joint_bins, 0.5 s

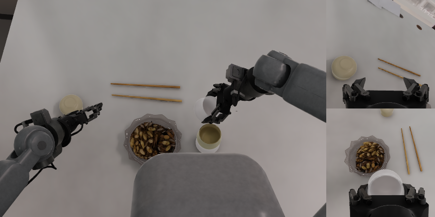R joints 38 42 -97 89 59 -20 -41, 500 -122 166, 4 48 -88, 99 -13 -2, 75. L joints 53 -32 -2 -108 -99 25 -30, 518 226 153, 68 -31 -66, 6 -88 47, 89. Camera -45 6 1373, 42 0 -91, -1 -100 0

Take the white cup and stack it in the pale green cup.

153 179 93 151 132 65 151 98 112 128 163 149 198 132 117 255
